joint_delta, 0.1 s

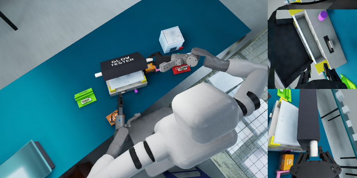R joints 33 59 -56 -116 3 12 19, 444 -57 266, 55 70 -45, 70 -9 71, 23. L joints 17 58 49 -106 61 32 22, 348 196 111, 90 -36 -25, -11 36 -93, 36. Camera 64 237 1263, 24 -12 -96, -43 -90 1

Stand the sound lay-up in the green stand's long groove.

R500500500500500500500499 L499455500523488495534496
